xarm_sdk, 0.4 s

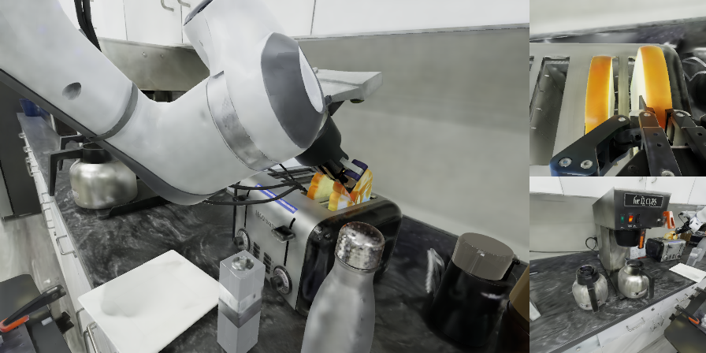R 558 -319 227, 74 -20 -64, -26 -96 -1, 11. Camera 123 -470 387, 74 57 -35, 63 -77 9
arm.set_servo_cartesian([557.8, -318.6, 226.5, -179.4, -50.3, -15.7])
arm.set_gripper_position(109)

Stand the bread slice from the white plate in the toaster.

arm.set_servo_cartesian([560.0, -318.9, 213.7, -179.7, -47.6, -15.2])
arm.set_gripper_position(1)
